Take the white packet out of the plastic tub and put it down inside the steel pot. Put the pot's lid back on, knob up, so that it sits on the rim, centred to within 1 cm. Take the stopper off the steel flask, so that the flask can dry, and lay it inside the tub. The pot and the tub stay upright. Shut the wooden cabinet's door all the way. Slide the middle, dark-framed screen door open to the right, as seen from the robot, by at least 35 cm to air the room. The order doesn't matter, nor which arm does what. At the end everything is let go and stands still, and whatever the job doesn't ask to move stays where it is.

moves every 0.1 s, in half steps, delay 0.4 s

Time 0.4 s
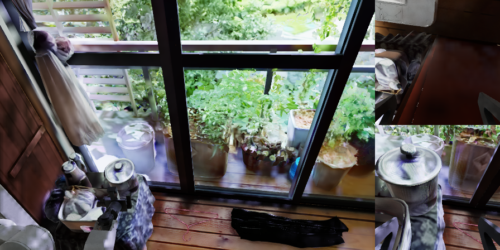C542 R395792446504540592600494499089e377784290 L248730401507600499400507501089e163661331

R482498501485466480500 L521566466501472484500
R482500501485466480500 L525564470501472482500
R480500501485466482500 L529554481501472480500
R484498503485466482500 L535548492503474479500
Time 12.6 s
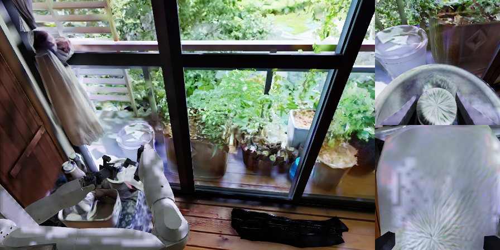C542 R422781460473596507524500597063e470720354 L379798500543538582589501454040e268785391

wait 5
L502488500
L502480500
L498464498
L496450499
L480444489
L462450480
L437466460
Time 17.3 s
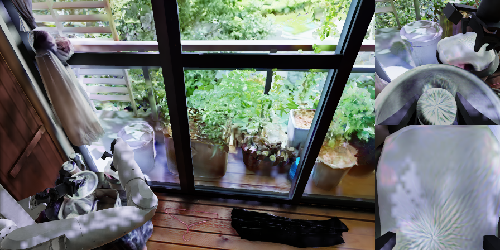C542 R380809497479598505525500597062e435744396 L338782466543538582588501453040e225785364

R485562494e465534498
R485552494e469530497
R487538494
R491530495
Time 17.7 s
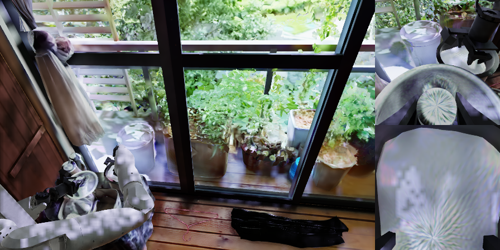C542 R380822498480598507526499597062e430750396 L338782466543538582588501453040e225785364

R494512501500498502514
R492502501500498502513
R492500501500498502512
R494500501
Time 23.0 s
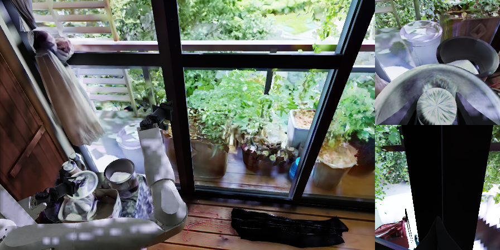C542 R470702518548503587413498548000e470709365 L338782466543538582588501453040e225785364

hold
hold
hold
R505502505
R510500513
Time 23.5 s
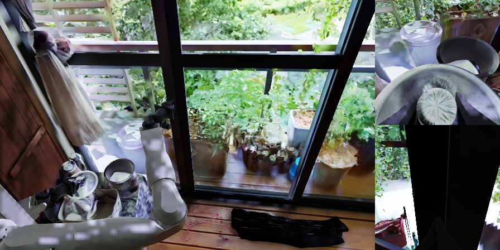C542 R472702519549501587413500549000e470710366 L338782466543538582588501453040e225785364

R517500519
R522500525
R522500521
R515498518
R509500517
R505500517
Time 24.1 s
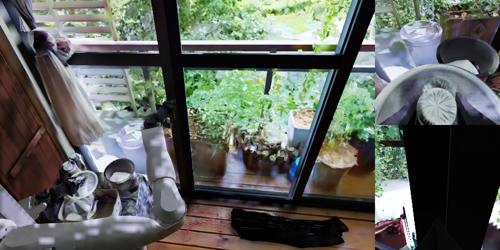C542 R473703522548501587412500548000e469710368 L338782466543538582588501453040e225785364

R504500514
R506500509
R511500504
R516500499
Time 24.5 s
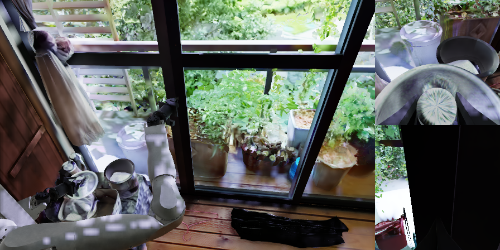C542 R476702525549501587413500549000e468710370 L338782466543538582588501453040e225785364

R522500498
R530500497
R538502498
R546502497
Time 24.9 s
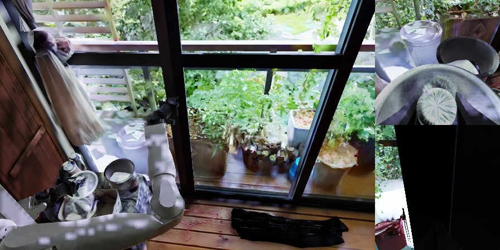C542 R476702526548500587413500548000e468711372 L338782466543538582588501453040e225785364

R552502494
R550502494
R544502495
R536502496
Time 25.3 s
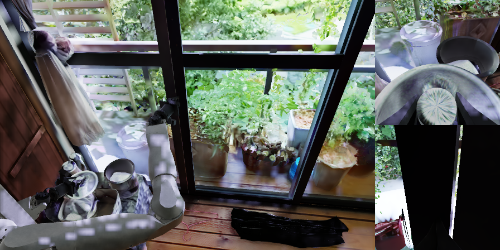C542 R478702526547500588412500547000e468710371 L338782466543538582588501453040e225785364

R530502497
R526504500
R524504500
R522504498
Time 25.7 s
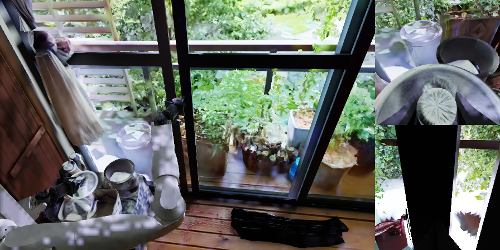C542 R485702525548500588412501548000e469710369 L338782466543538582588501453040e225785364

R515504494
R510504488
R507502483
R507500481
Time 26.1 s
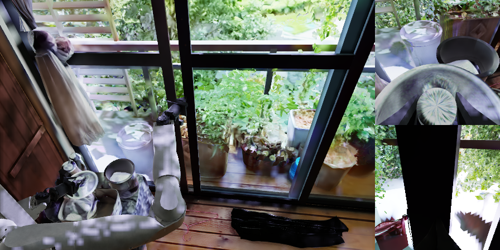C542 R487702525548500588413501548000e469709369 L338782466543538582588501453040e225785364

R506498485
R509502492
R507502495
R506502497
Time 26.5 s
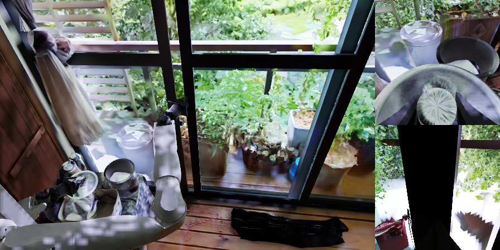C542 R488702523548500588412500548000e470709368 L338782466543538582588501453040e225785364

R506502497
R506502497
R506502497
R504500497
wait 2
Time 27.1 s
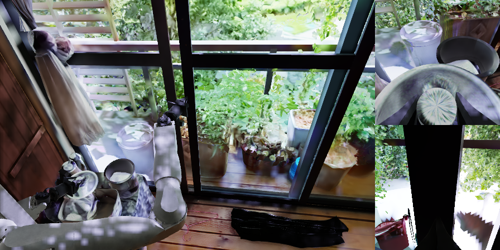C542 R488702522548500588412500548000e470709366 L338782466543538582588501453040e225785364

hold
R488500502 L516502512
R478500504500504500500 L530504524
R465500508500506500500 L555504542
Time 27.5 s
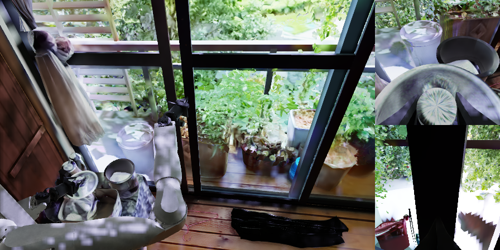C542 R489702522548500588412500548000e470709366 L338782466543538582588501453040e226785364

R453500512500506500500 L573508551
R457502525 L585504559
R473500533 L587502563
R493500530 L587502565
R502496524 L587504563
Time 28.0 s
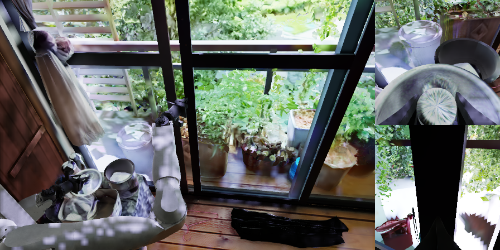C542 R487702521553500585415500553000e470709367 L344784472542539582589501454040e232787369

R505494515 L587502563
R507496507500502500500 L589502561
R507498503 L580506554
R509498503 L570510547
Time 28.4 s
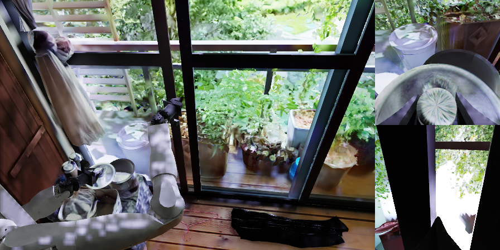C542 R483703526553501585415499553000e468711372 L359786484542539582589501454040e249788380

R514498500 L548524531
R520498499 L529536518
R532498495500504498500 L515538504
R541498493500506498500 L508540497
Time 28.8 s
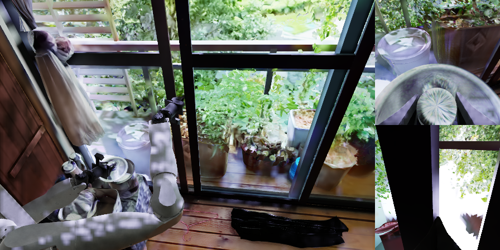C542 R484703527553501585415499553000e467711373 L374788496542538582589501454040e263786389

R557498489500510498500 L504530497
R570498485500512498500 L504524497
R584498480500512500500 L502518498
R592498479500512500500 L503514495
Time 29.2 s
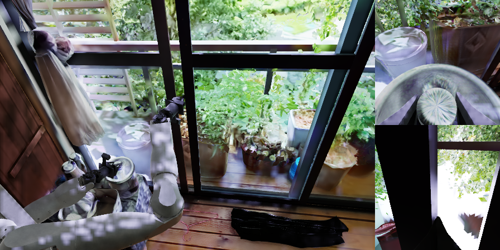C542 R485703528551501586414499551000e467711373 L379794499542538582589500454040e268785391

R601496476500514498500 L503508495
R607496475500516498500 L503506495
R611496472500516500500 L503506493
R613496472500514500500e500506498 L503506493
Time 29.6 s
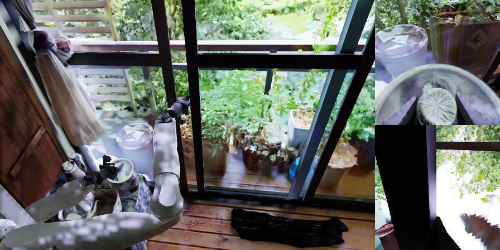C542 R492703527552501585415500552000e467710373 L379798500542538582589501454040e268785391

R611496474500514500500e498506500 L503506495
R611494472502516498500 L502504498
R609498472500516498500
R607496475500514498500
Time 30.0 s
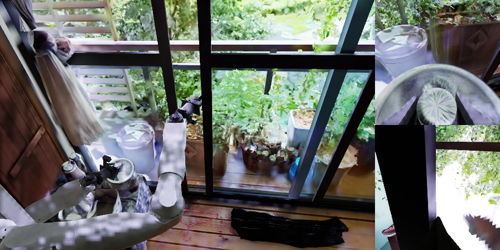C542 R508703525557502582418500557000e468710372 L379798500542538582589501454040e268785391

R607496475500514500500
R605498475500514500500
R601496476500514498500
R599498476500514498500
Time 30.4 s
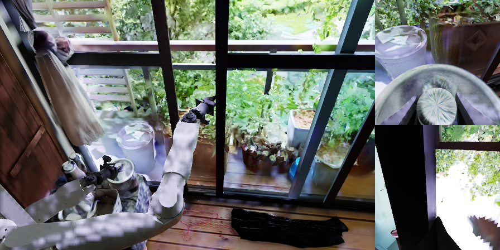C542 R526703522561501579421500561000e467710374 L379798499542538582589501454040e268785391

R597498476500512500500
R595496477500512500500
R584496478500512500500
R574494480500512500500
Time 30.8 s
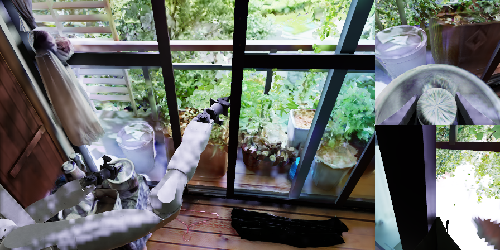C542 R544703519565501576424500565000e465709378 L379798499542538582589501454040e268785391

R554494485500510500500
R542494487500508500500
R523494492
R513494494
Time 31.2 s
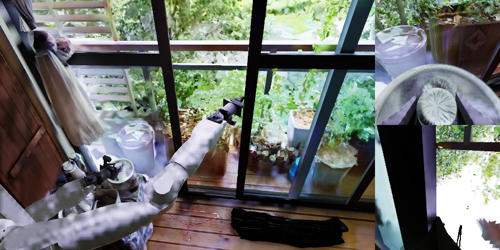C542 R558703517568501573427500568000e462707386 L380798499543538582589501454040e268785391

R507494495
R505496495
R505496495
R505494495
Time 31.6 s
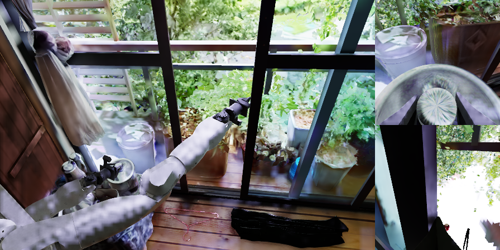C542 R566703515570502571429499570000e457705393 L380798499543538582589501454040e268785391

R505496495
R505496495
R503496495
R504496497
R504498497
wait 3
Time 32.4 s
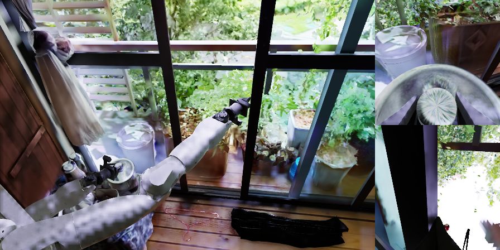C542 R566703515571502570430500571000e457705393 L380798499543538582589501454040e268785391

R492498489 L502500500500500500514
R485498480 L500500500500500500511
R475504474 L500500500500500500526
R467518473 L500500500500500500518
R452526479494494503500 L500500500500500500513
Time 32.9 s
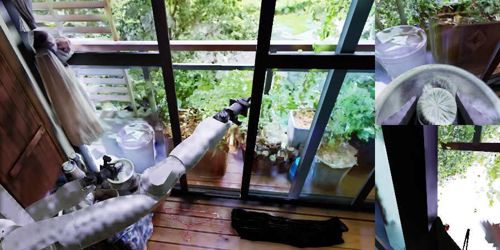C542 R566703515572501570430500572000e458705392 L380798499543538582589501454040e268785391

R443522483494492503500 L500500500500500500506
R432524483493490507500 L496492490
R425528478489490510500 L491486481
R415532475487488510500 L482478466
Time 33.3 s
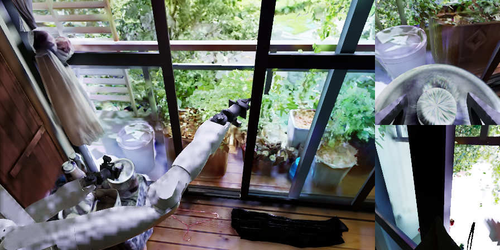C542 R563700507574499568432499574000e465706379 L380798499543538582589501454066e268785391

R407532476488488512500 L471478458
R395540478484486515500 L459478446500502498500
R385544478482484517500 L453476437499506496500
R375546476481482519500 L440482429499510494500
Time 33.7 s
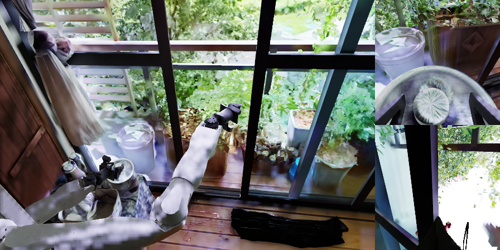C542 R552702502572505570430499572000e471707364 L380795497544537582588500453070e267786389

R368546473479482522500 L431488426501512492500
R360546472477482522500 L427494425501514492500
R354548471477482522500 L427496423501516492500
R347550470479480524500 L427494425501516492500
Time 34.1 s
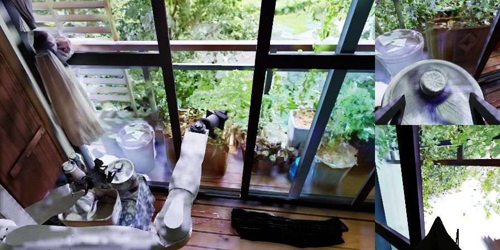C542 R533708496566519573426497567000e475704351 L374788485547535581587499450070e257788383

R347550468478480524500 L427492427500516490500
R349550466478480524500 L430494428500516490500
R347548468479480524500 L432496428501514492500
R345550468477480522500 L432496428501514492500
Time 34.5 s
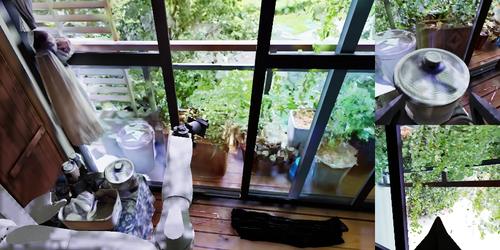C542 R511715490557536574422495563000e477700341 L363786471557531576581494442070e240788375

R345552468475480520500 L436494427501516492500
R344554473473478519500 L436496427501516494500
R342556477473478519500e493536534 L436496429499516494500
R335558480470476517500e490550548 L440498429497518496500
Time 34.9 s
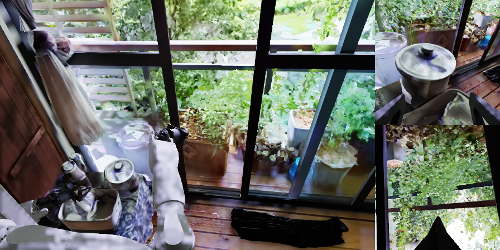C542 R480724482540557572417489555000e477698336 L349782455569524568572489431070e217781366

R319574472464476518500e486560561 L444500428498518498500
R302594467461472521500e481566572 L446502428500520500500
R301588473465470522500 L450504427498520500500
R330564477468476517500 L450504427498522502500
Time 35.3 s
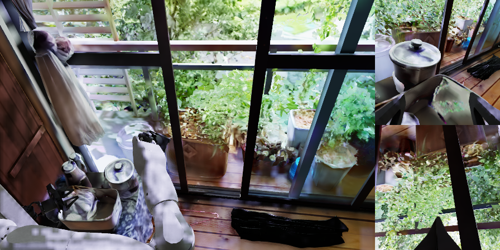C542 R458730476528571564414489550000e477700339 L338780441578519559562485423070e198770359

R340556477470478515500 L452504427498522502500e432408507
R339548479472476517500 L452504427499522504500
R330552477473476519500 L454506426497524507500
R334552476473476519500 L460502442499518504500
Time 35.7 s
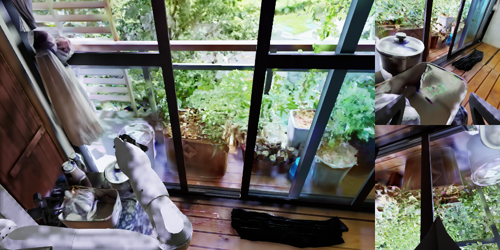C542 R429743470514586549410491542000e474710350 L330780428585518549551484416070e185757356

R336550476473478519500 L468504452498514502500
R337544480479480520500 L481504473498508502500
R337540484483482521500 L494502489
R338534488489484522500e443534572
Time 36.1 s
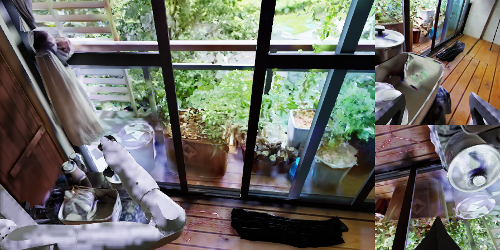C542 R400756464501596527406492534000e466721366 L320780412592520532536484408070e172739358

R339532494496488523500e442530566
R344520501504490524500
R345514507508490525500
R342522499506490527500
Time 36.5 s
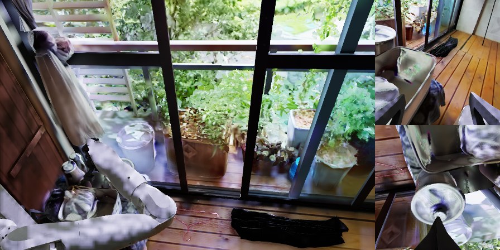C542 R375763461490599513405487527000e457729380 L317781407594522527531484406070e169733358

R341528493504492526500
R340530489504492526500
R339524492504490526500
R341522491504490526500
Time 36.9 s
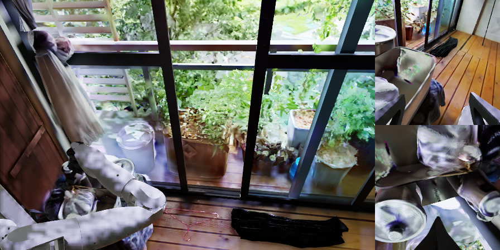C542 R345768463474595514407471522000e444737392 L317780407594521527531484406070e169733358

R341522491504492526500
R348520488504492526500
R356518487504490524500
R386514486503492520500e424544504
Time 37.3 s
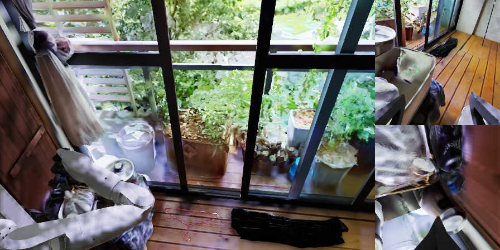C542 R317773464460590517412457519000e429747399 L317780407594521527531484406070e169733358

R411508488503494516500e439536500
R443504485500494510500
R472498488501496506500
R484494490
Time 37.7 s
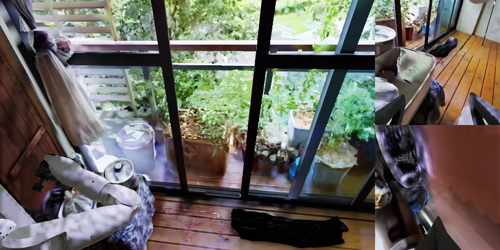C542 R292778465447583519418444514000e414755403 L317780407594521527531484406070e169733358

R486494490
R486494490
R486494490
R489496492
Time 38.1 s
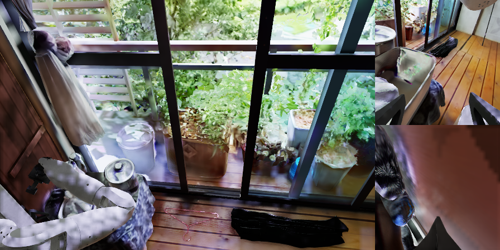C542 R284780464444580519420441514000e408759402 L317780407594521527531484406070e169733358

R493496495
R495498497
hold
hold
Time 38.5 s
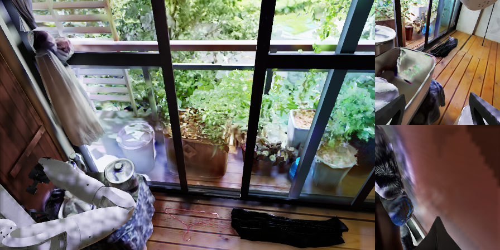C542 R284779464443580519421440513000e408759402 L317780407594521527531484406070e169733358

R492500499
R486500500
R474498504
R466500505
R462502506
R460502502
R462498506
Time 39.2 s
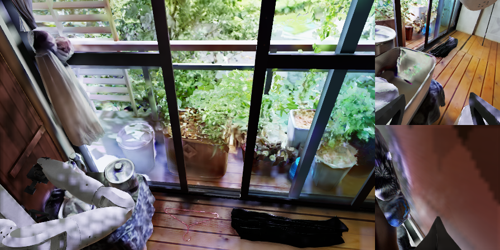C542 R282778463442579519421439512000e406759403 L317780407594521527531484406070e169733358

R463498508
R465498508
R468498505
R474500504
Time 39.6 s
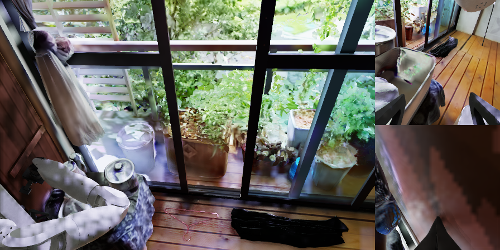C542 R275779464442579518421440512000e400760405 L317780407594521527531484406070e169733358

R479502505
R485500505
R483500505
R483500505
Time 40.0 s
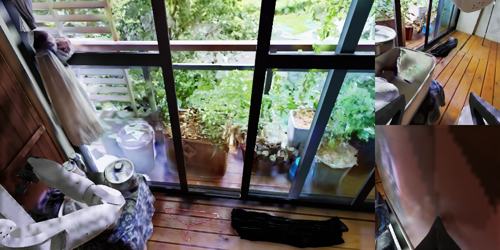C542 R269779465442579518421439512000e395760407 L317780407594521527531484406070e169733358

R483500505
R483502505
R482500503
R483500505
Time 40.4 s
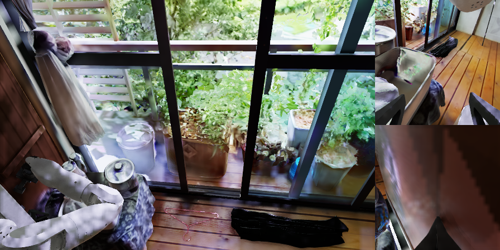C542 R268779465444581518420442512000e393760408 L317780407594521527531484406070e169733358

R483500505
R483500505
R483500505
R499498506501502504514
R515496508501502504508
R541490514501500504516
R564486518502500502510
R588490530504498489522
R595498539507494479517
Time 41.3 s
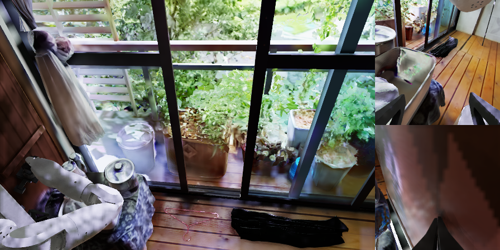C542 R269779465444581518420442512004e394759408 L317780407594521527531484406070e169733358

R587502547513488468526
R580502554516486461519
R577508561519484454528
R575506563519482454520
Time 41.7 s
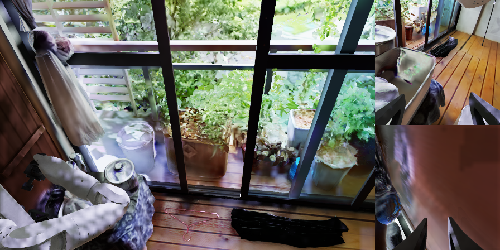C542 R280777468446582519418444509027e402756408 L317780407594521527531484406070e169733358

R568504560519484456525
R564502557518486459516
R549502543513488468516
R538502534510492476509
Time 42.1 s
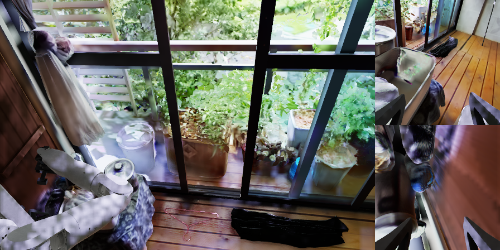C542 R296779478468592523405469493062e407747414 L317780407594521527531484406070e169733358

R517500518506496489505
R505500505
hold
hold
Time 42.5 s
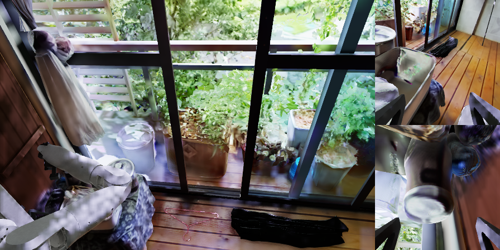C542 R308780488490594532402496482086e408739418 L317780407594521527531484406070e169733358

R501510506
R499518508
R498532512
R499538516e491496506
R498540514e491494508
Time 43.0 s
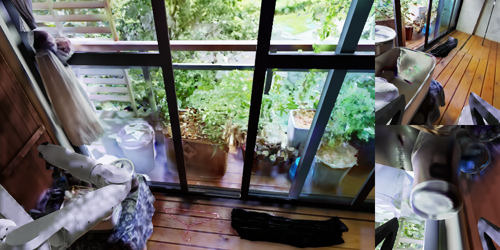C542 R309780489493594533402499481089e408738419 L317780407594521527531484406070e169733358

R500536514
R499524516
R496522513
R497520507
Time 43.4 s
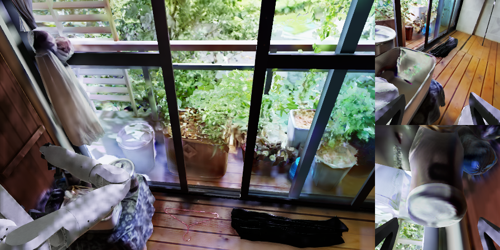C542 R309787492493594533402499480089e407738420 L317780407594521527531484406070e169733358

R497518505e495488509
R498514500498500500481e497488509
R500504502500502498481
R497490507500502500490
